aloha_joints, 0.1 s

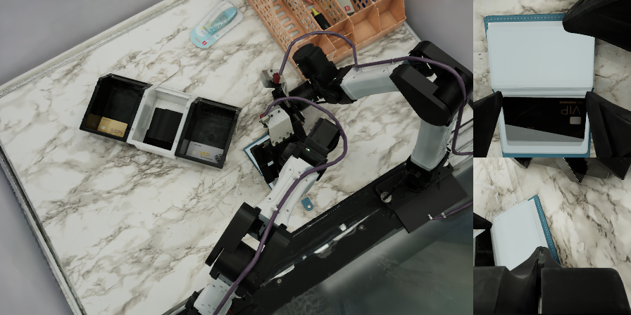R joints 17 110 46 12 -61 -16, 297 -66 28, 6 93 -37, 83 -25 -49, 0. L joints -66 115 78 -40 -32 -63, 223 -38 28, 57 3 -82, 1 -100 -3, 84. Camera 49 195 1062, 22 -14 -97, -53 -85 0
[-1.160, 2.002, 1.360, -0.692, -0.561, -1.101, 0.96, 0.302, 1.912, 0.809, 0.209, -1.059, -0.283, 0.00]

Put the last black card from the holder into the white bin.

[-1.165, 1.963, 1.317, -0.621, -0.665, -1.075, 0.90, 0.303, 1.916, 0.811, 0.176, -1.048, -0.294, 0.00]
